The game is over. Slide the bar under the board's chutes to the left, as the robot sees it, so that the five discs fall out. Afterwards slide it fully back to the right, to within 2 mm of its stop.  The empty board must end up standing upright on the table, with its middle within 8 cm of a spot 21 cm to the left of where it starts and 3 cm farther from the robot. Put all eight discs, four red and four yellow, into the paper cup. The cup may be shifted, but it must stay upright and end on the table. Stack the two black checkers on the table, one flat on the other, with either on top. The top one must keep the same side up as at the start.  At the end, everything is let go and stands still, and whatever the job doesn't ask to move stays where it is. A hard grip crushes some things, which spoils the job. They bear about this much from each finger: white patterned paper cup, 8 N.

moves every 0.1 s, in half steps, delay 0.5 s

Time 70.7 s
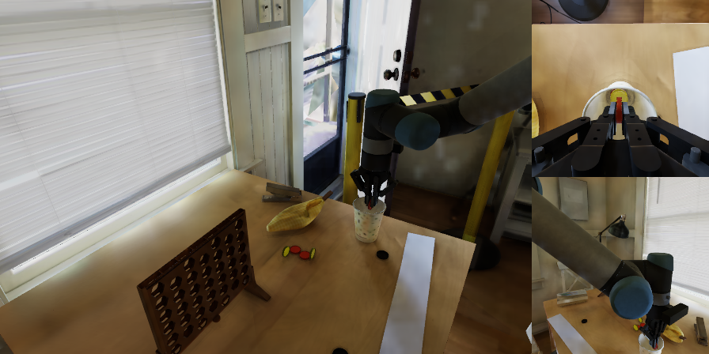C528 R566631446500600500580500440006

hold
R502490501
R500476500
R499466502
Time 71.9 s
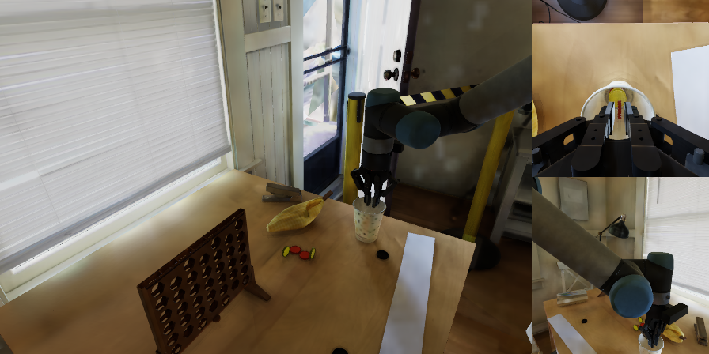C528 R566629446500600499580500440013

R498464506
R492468498502500501513
R488470490502500501513
R484468484502500501512
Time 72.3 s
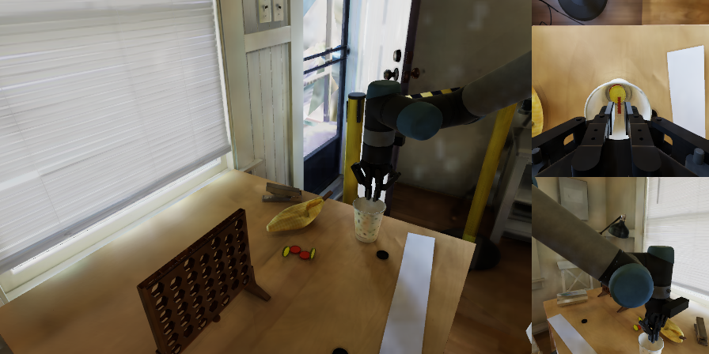C528 R566624445500600499580500440013

R490478491
R493488496
R498494499
R498494499
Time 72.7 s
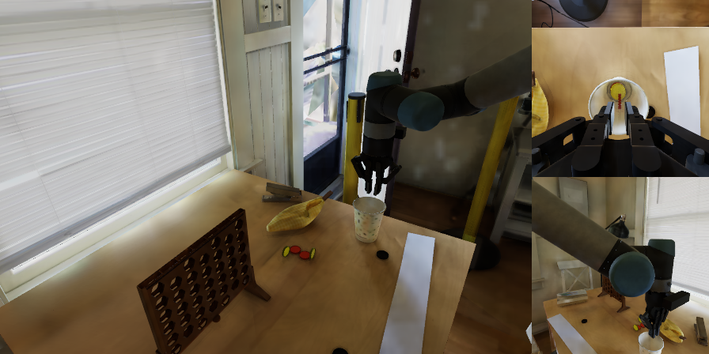C528 R565620445500600499580500440019

R497494501
R497492501
R497494501
hold
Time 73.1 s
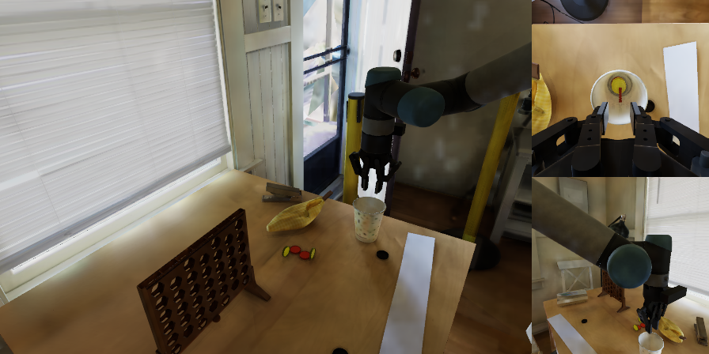C528 R564617443500600500580500440026

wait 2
R446532485500496500500
R329608438500486500500
R227682374500480500500
R296642396500484500500
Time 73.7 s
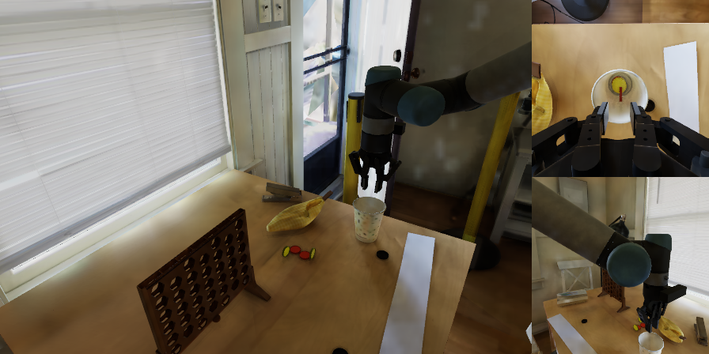C528 R564616443500600500580500440026

R366602412498490499500
R455540465
R463534472
R500504500
hold
